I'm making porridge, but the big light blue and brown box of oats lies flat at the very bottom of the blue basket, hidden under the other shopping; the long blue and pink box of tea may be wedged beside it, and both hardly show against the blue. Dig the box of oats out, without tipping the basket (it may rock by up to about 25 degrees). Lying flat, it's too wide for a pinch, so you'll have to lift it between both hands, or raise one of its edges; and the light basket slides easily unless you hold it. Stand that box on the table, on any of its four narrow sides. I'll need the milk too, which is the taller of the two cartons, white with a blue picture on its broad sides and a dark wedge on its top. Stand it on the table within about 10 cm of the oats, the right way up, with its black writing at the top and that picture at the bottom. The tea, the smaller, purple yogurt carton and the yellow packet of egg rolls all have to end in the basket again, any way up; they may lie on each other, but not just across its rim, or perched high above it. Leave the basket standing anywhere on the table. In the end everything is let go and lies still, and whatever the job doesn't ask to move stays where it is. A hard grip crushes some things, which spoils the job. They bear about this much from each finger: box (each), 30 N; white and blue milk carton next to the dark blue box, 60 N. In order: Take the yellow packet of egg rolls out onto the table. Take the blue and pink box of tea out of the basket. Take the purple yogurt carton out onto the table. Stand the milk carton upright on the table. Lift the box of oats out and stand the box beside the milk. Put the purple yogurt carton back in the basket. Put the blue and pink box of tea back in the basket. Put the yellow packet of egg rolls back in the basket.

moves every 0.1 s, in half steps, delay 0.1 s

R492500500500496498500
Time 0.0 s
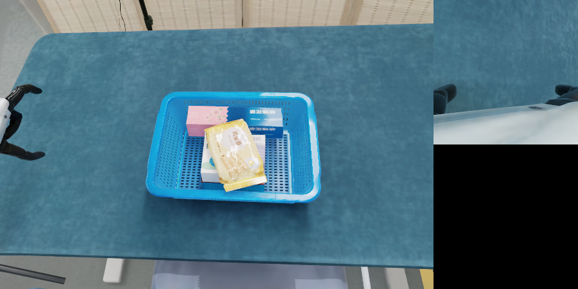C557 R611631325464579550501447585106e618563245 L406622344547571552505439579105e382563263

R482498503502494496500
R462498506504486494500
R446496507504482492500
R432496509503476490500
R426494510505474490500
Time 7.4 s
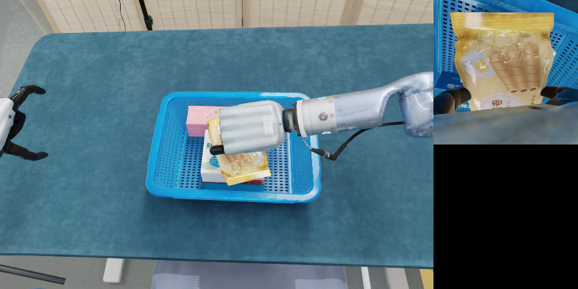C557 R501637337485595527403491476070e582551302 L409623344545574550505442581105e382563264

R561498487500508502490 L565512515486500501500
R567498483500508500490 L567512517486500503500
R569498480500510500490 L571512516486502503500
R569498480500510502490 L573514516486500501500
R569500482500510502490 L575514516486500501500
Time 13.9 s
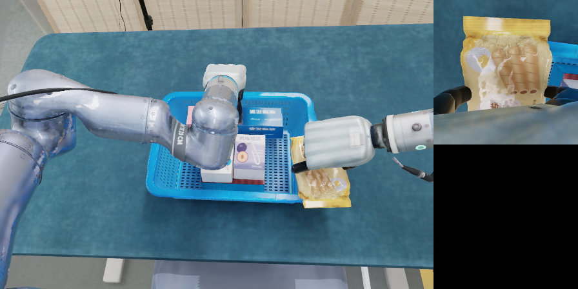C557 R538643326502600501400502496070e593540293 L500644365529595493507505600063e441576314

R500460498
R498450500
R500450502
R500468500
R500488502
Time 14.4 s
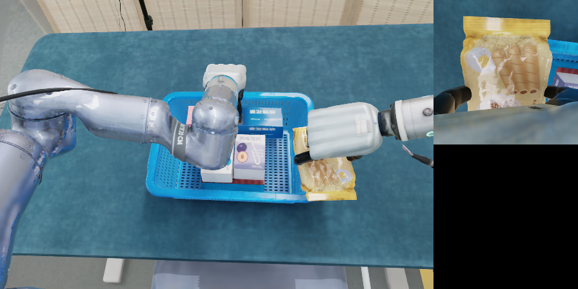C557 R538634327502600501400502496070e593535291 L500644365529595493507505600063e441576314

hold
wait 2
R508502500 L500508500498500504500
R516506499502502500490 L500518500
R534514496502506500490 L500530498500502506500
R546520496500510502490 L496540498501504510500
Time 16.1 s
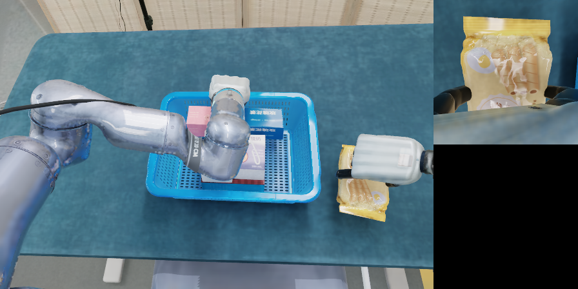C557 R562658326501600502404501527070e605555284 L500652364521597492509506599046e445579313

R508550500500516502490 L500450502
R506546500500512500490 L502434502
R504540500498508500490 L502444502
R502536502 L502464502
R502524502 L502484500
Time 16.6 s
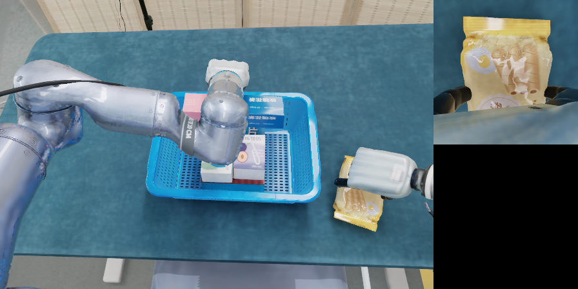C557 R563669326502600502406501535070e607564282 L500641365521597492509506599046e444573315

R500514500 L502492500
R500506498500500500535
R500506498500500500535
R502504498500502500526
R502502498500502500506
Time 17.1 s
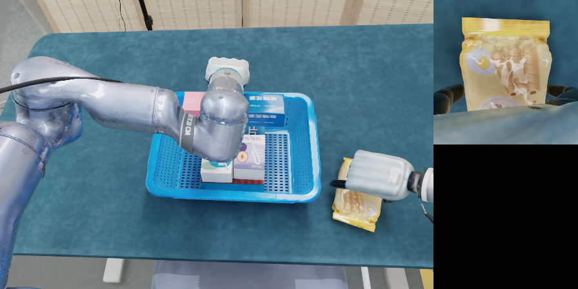C557 R563671326501600503406500535095e606567282 L500640365521597492509506599046e444573315

hold
hold
hold
R502484500
R500472500
R500468502
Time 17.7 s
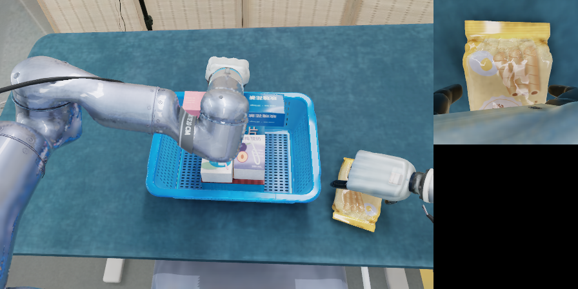C557 R563668325501600502407500536095e607565281 L500640365521597492509506599046e444573315

R500482502
R500486502
R498486500
R498482502
R500484502
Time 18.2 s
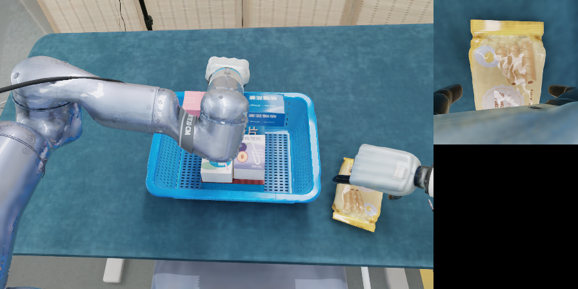C557 R563664325501600502407500536095e607560281 L500640365521597492509506599046e444572315

R500484502
R500484500
R498490500
R498496500
hold
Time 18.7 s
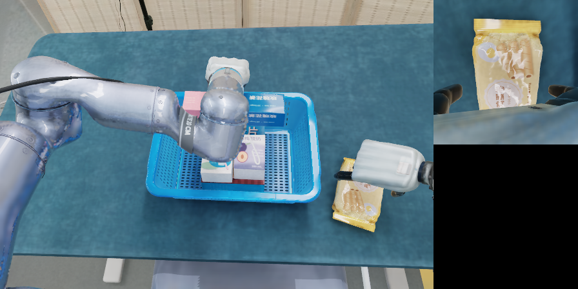C557 R563661326501600502407500536095e608557281 L500640365521597492509506599046e444572315

hold
hold
R498492504500504502500 L494496506
R496484506498508504500 L489492511500496502490
R493466514498520506500 L477484521498492504490
R489452519497528510500 L465480530498490506490
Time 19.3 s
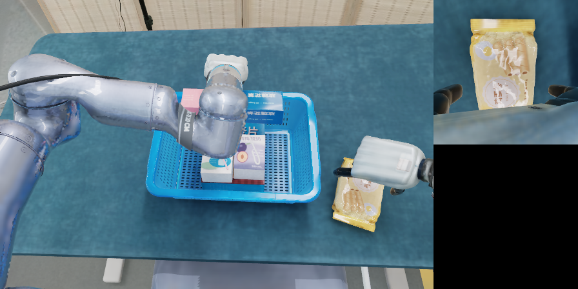C557 R562657327499600502409498542095e608555280 L498639366520598492507507600046e443571316

R481446523497534512500 L456472540498488504490
R479448523497536510500 L454474540498488504490
R463460520495538510500 L452482544498488502490
R453474520494538508500 L452492544498492502490
R439486515492536508505 L448502547
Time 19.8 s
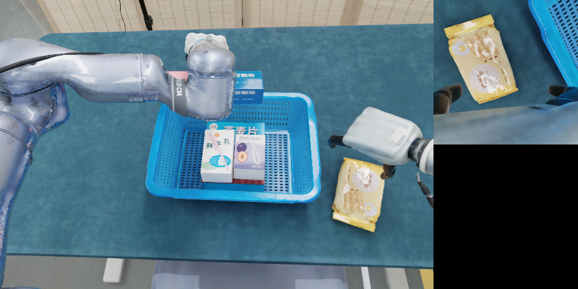C557 R554646334492600502426493567095e609551278 L486633377516598493498508600046e440566316

R433492515492536508505 L448508549500496500490
R427492518492538508500 L446512551
R427492518492538508500 L448512551500498498490
R427494516492536506500 L446512549
R429496516494536506500 L446512549500496498490
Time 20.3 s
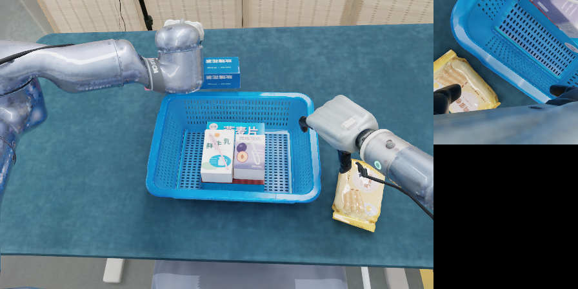C557 R537644338489599501451494587097e599561289 L474635389517598493497508600046e433566315

R430500512494534506500 L448520543
R436506507494532504500 L450526537
R444508507494530504500 L453540524
R448510505494526506500 L457550516
R454510502494524504500 L460560506
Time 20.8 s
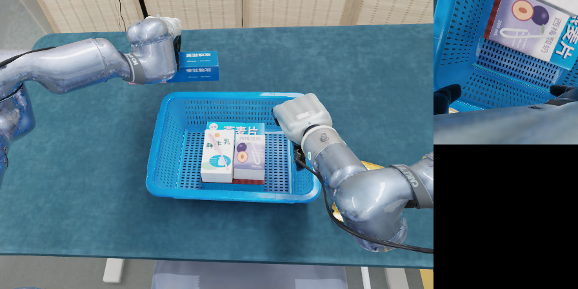C557 R522645341484599500476496597097e578575302 L463642397518598494496507600046e429570314

R460508502494522504500 L458562502
R464508502496518504500 L460562500
R468508502496516502500 L462558502
R472506499496516502500 L468554502
R474504501496514502500 L472552499
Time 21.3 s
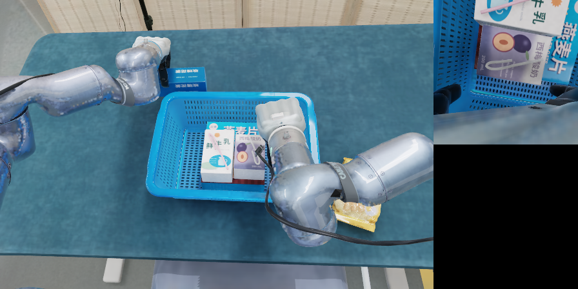C557 R513647342480598499494500600097e562582304 L454656399518598494495507600046e428578311

R478506501496512502500 L480548499
R480504501498512502500 L484544499
R482504501498510502500 L492540498
R484504501498508500500 L494538496
R488504501498508500500 L496526496
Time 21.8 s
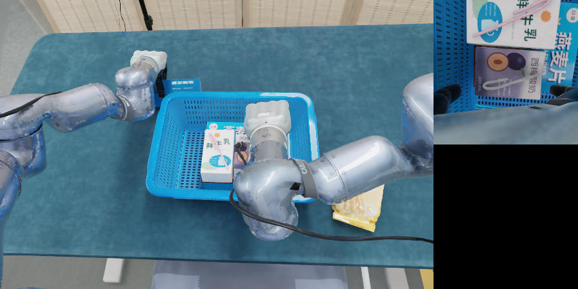C557 R508648342479598498502502600097e555584304 L451665399518598494495507600046e429582310

R488504499498508500500e472488505 L498516498
R488502499498506502500e474484505 L498510498498498500519
R490500501500504500500 L498508498498498500519
R496502502 L498504498500500500517
L498502498500500500506
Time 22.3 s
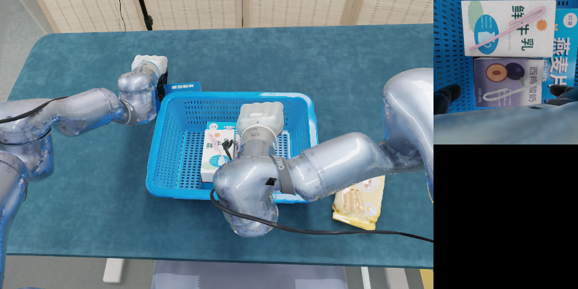C557 R506648342477597499507503600097e550582305 L451667399518598493495508600053e430583310

L498490498
L496478498
Re492484504 L496476498
Re492482506 L496484498
L496488498
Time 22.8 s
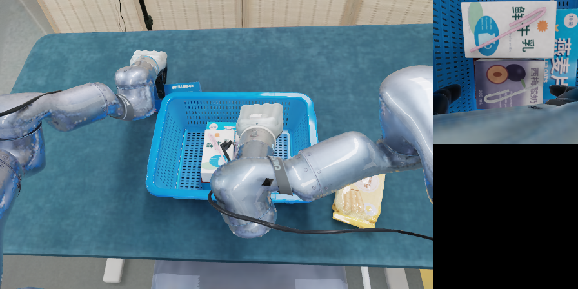C557 R506648342478597499507503600097e549581305 L451662399518598493495508600054e428581310

L498488498
L498486498
L496486498
Re492482506 L496486500
Re492480506 L496492500
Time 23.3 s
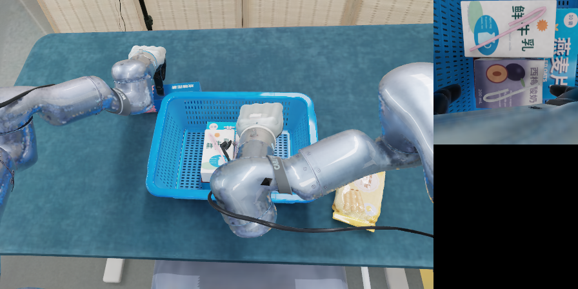C557 R506648342477597499507503600097e549580305 L451659399518598493495508600054e427579311

hold
hold
hold
hold
hold
hold
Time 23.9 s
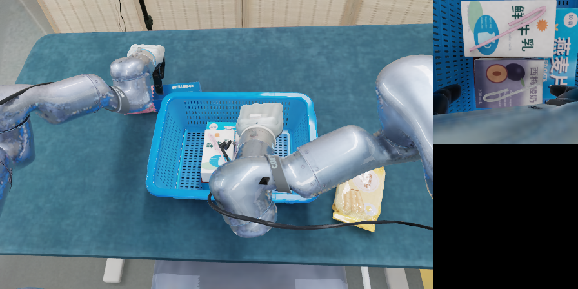C557 R506648342478597499507503600097e548579306 L451658399518598493495508600054e427578311

hold
hold
R500508500500500500505
R500518500500500500505
R500532498
R500540498
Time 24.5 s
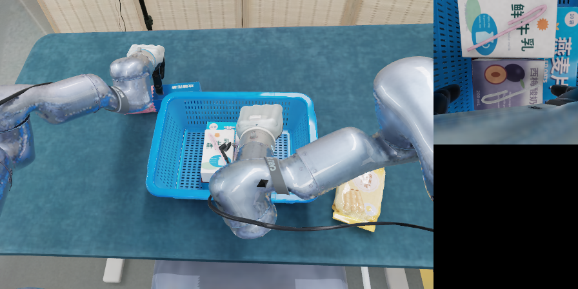C557 R506651342478597499507503600099e548579306 L451658399518598493495508600054e426578311

R500536498
R500526500e490500499
R500512500500500500460e492494500
R500504500500500498460
R500500500500500500460
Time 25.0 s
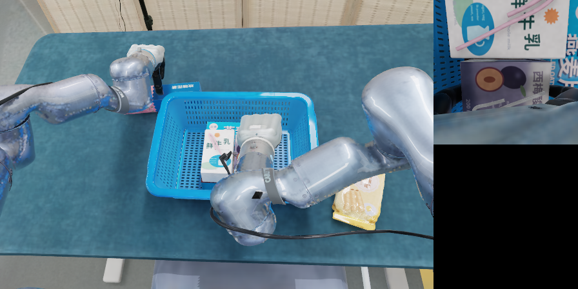C557 R506657342478597499507503600084e546581305 L451658399518598493495508600054e426578311

R498500500500500500460
R500500498500500500460
R500500498500500500460
R500486500
R500474500
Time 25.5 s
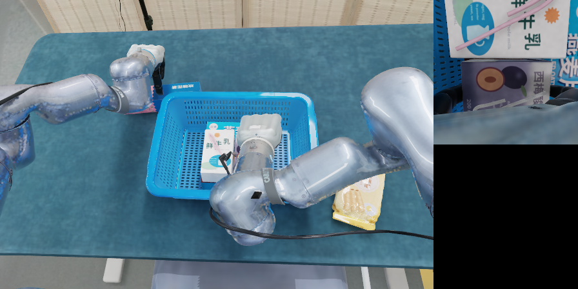C557 R506657342478598498507504600084e547580305 L451658399518598493495508600054e426578311

R500450502
R500434502
R500444504
R500462504
R500484502
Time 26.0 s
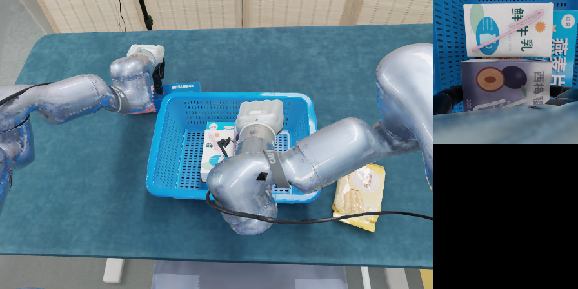C557 R506645342478597498507503600084e547575307 L451658399518598493495508600054e426578311

R500492502
Re498490502
hold
hold
hold
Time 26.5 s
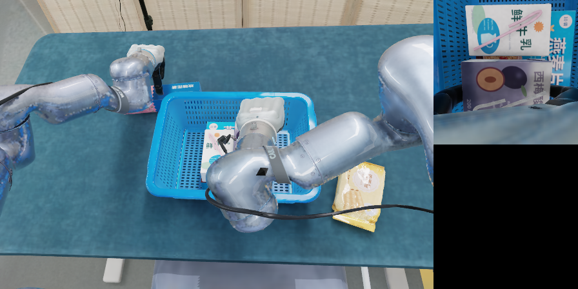C557 R506644342478598498508503600084e548573307 L451658399518598493495508600054e426578311

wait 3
R508498504 L500498498500506500500
R516496505500496500490 L502494498500510500500
R537494512500494502490 L502488496498520498500
R551490519500492502490 L504482492496530498500
R565488525502490502490 L502476492496536498500
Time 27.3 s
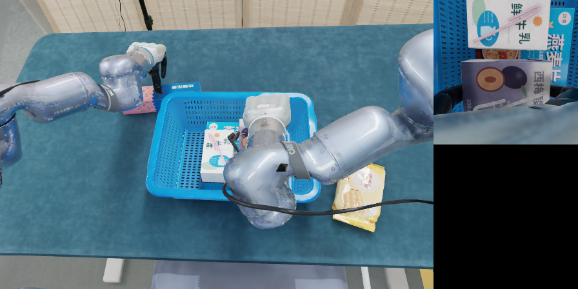C557 R512643344477597497503503600084e557570308 L452656398517598489508509599054e422574310

R569486525502488502490 L504474492498538496500
R573488524502488502490 L507474490498538494500
R571486524502488502490 L509476486496540496500
R571490524502488502490 L521474477498540498508
R569492525502490502490 L533468472502540498508
